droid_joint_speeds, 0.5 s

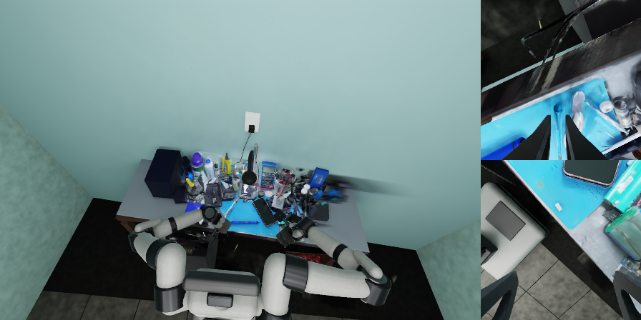R joints -45 88 -63 -132 55 48 -9, 318 -256 119, 18 18 -97, 70 -72 0, 84. L joints -37 41 -62 -110 -89 -53 -57, 381 71 22, 29 1 -96, 46 88 15, 13. Camera -100 -36 1203, 63 2 -78, 7 -100 3

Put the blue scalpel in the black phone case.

[0.00, 0.00, 0.00, 0.00, 0.00, 0.00, 0.00, 0.07, 0.03, -0.01, -0.01, 0.01, -0.08, 0.01, 0.04, 1.00]
